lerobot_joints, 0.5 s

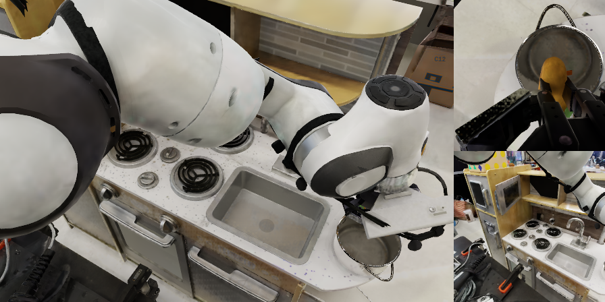R joints -16 66 -20 -70 22 147 -77, 685 -412 202, 16 -19 -97, -59 77 -25, 19. Camera 220 -361 832, 56 34 -76, 52 -85 0
{"j1.pos": -15.6, "j2.pos": 66.3, "j3.pos": -20.3, "j4.pos": -69.5, "j5.pos": 22.4, "j6.pos": 146.6, "j7.pos": -77.0, "grip.pos": 22}

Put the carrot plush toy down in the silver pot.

{"j1.pos": -18.1, "j2.pos": 70.0, "j3.pos": -19.7, "j4.pos": -63.3, "j5.pos": 25.2, "j6.pos": 144.0, "j7.pos": -82.3, "grip.pos": 0}
